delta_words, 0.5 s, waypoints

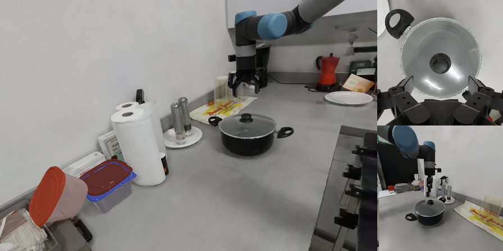R 207 280 803, 0 100 0, 99 0 15, 85. Camera 531, -6 44 90, 99 13 0

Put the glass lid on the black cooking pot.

done
